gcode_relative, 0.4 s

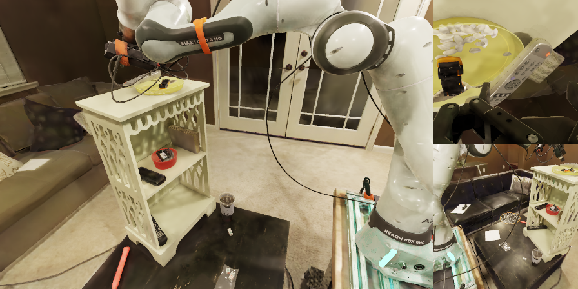R 852 -5 817, 58 -39 -72, 78 53 34, 88. Camera 254 561 963, 39 -76 -51, -90 -44 -3

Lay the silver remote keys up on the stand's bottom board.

G91 G1 X1.6 Y-12.3 Z1.0 A11.8 B-0.2 C-3.9 S75.8
